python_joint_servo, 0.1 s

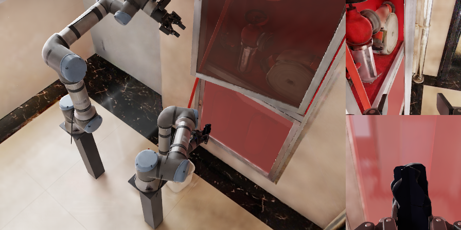R joints -61 -195 -88 85 62 8, 632 -238 320, 96 0 -27, 0 -100 0, 36. L joints -90 -89 -82 -75 31 63, 529 -74 1182, 20 -86 -47, -97 -23 0, 66. Camera -538 -906 2253, 47 39 -79, 64 -77 0
right.servo_j([-1.067, -3.397, -1.545, 1.485, 1.089, 0.145])
right.gripper.move(0.036)
left.servo_j([-1.567, -1.560, -1.435, -1.318, 0.535, 1.105])
left.gripper.move(0.066)

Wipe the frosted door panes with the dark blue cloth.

right.servo_j([-1.102, -3.419, -1.519, 1.486, 1.121, 0.132])
right.gripper.move(0.000)
